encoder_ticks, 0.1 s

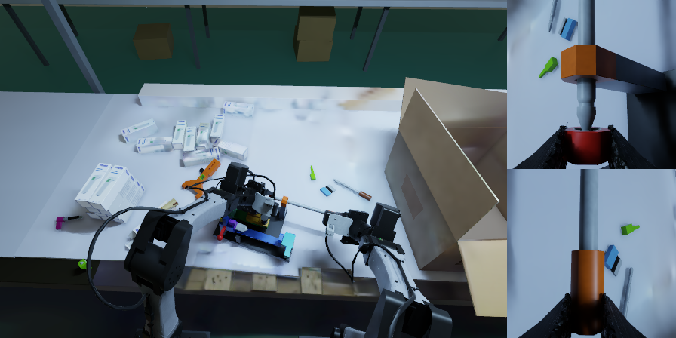R joints -19 79 39 -6 -32 -92, 360 -260 117, 73 30 -61, 68 -20 71, 20. L joints -22 111 72 -5 31 87, 429 -41 115, 37 -72 -59, -68 22 -70, 28. Camera -53 -8 872, 62 3 -78, 4 -100 -1
1834,2950,2496,1983,1685,1002,20,1794,3308,2866,1996,2404,3034,28

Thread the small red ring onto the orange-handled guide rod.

1834,2950,2496,1983,1685,1002,0,1789,3306,2867,1992,2396,3032,0
